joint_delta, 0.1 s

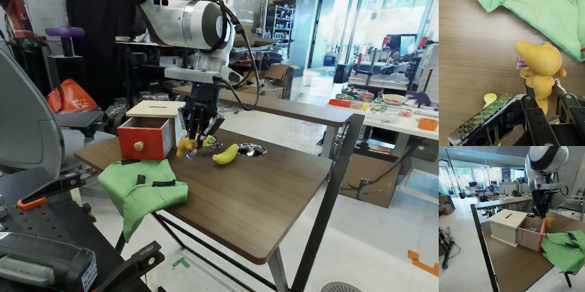R joints 0 58 17 -73 -17 109 7, 633 124 59, -34 -9 -93, -22 97 -1, 22. Camera 239 -348 323, 66 64 -40, 71 -71 3

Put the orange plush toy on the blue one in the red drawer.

R479394530424516479464478
